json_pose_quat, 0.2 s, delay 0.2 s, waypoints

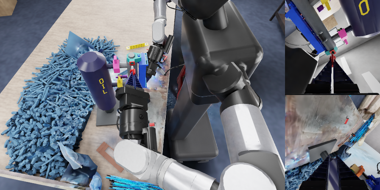R 254 -65 131, 35 67 -66, -35 74 57, 20. L 295 94 433, 3 -100 -1, 86 2 51, 7. Camera 278 469 887, -3 -53 -85, -100 5 0
{"right": {"position": [0.254, -0.065, 0.131], "rotation": [0.233, -0.104, 0.904, 0.343], "gripper": 0.020}, "left": {"position": [0.295, 0.094, 0.433], "rotation": [0.616, 0.611, 0.362, -0.340], "gripper": 0.007}}

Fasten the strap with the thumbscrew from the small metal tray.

{"right": {"position": [0.253, -0.066, 0.130], "rotation": [0.234, -0.106, 0.904, 0.343], "gripper": 0.021}, "left": {"position": [0.295, 0.089, 0.433], "gripper": 0.000}}
